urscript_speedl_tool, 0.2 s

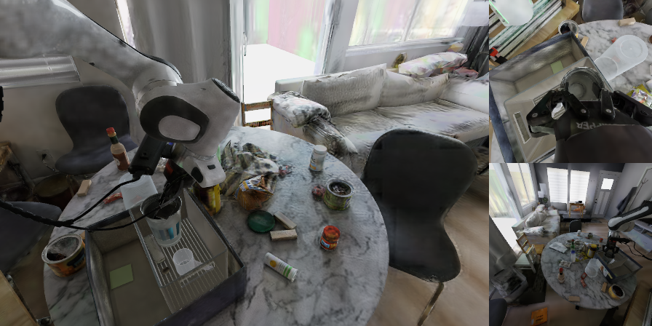R -210 443 414, -52 85 -7, -8 4 100, 60. Camera 584, 0 59 81, 100 0 0

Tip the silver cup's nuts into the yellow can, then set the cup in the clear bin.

speedl(in_tool([-0.017, -0.002, 0.026, 0.00, 0.00, 0.00]), a=5)
rq_move(80)
